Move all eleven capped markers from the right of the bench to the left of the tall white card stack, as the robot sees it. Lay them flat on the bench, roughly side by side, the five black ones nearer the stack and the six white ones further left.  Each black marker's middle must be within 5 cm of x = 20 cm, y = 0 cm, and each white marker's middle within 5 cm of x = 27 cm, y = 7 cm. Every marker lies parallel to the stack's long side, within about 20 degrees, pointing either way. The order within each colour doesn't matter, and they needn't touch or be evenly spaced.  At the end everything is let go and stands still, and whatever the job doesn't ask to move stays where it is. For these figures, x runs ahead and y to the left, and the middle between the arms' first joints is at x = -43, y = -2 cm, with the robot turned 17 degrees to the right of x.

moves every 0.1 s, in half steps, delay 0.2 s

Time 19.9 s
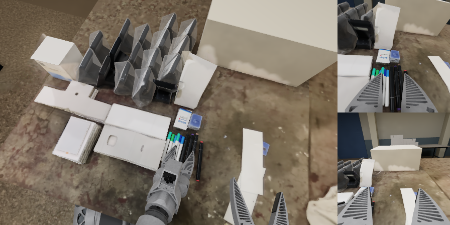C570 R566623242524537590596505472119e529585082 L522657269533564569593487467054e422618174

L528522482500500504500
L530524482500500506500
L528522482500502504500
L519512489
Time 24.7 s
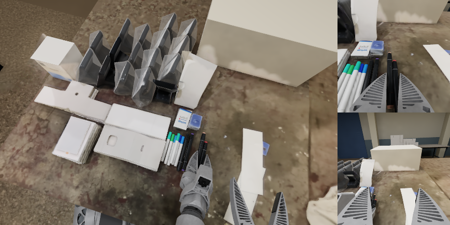C570 R566623242524537590596505472119e529585082 L540670268529566569593495465030e435607183

L502482502
L500496502
hold
hold
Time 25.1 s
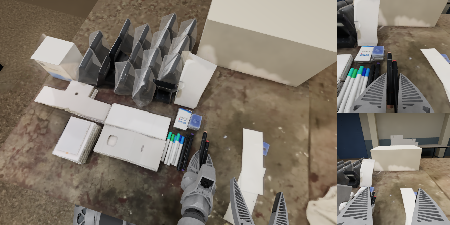C570 R566623242524537590596505472119e529585082 L540665267530566569593495464030e433608184

L477484508
L457468513
L437464515498500498500
L431462514
L429468514e470532472
L433474513500498500500e481530464
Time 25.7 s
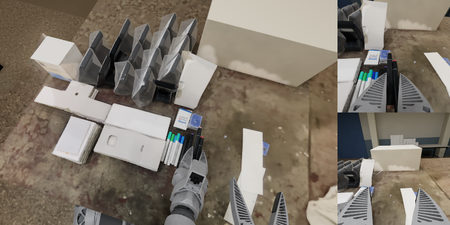C570 R566623242524537590596505472119e529585082 L529657271531566568593493465030e427611183

L440486501
L435488507
L431496511
L429500510e470522474
